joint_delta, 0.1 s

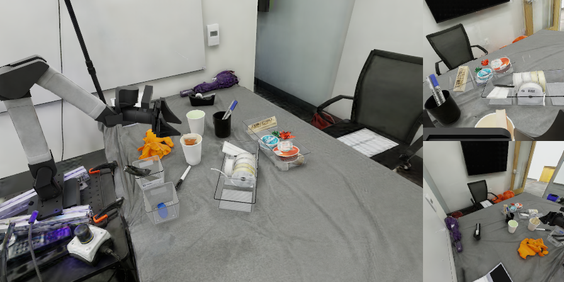R joints 10 97 42 40 32 23, 458 6 174, 90 -37 -22, -42 -87 -25, 57. Camera 260 -734 623, 34 75 -56, 90 -44 -6

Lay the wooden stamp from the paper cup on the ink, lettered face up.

R489585504578504456501
